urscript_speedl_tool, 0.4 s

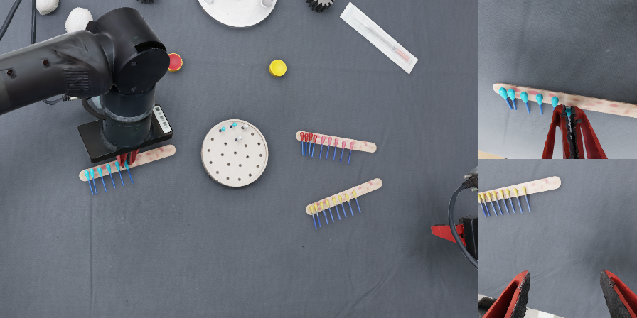R 455 593 -29, -19 98 6, 97 18 18, 49. L 9 697 67, 1 93 -37, 93 13 35, 7. Camera 719, 24 97 10, 97 -24 0

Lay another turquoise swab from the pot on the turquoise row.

speedl(in_tool([0.000, 0.000, 0.000, 0.00, 0.00, 0.00]), a=5) # right
rq_move(126) # right
speedl(in_tool([0.000, -0.002, -0.004, 0.00, 0.00, 0.00]), a=5) # left
rq_move(205) # left
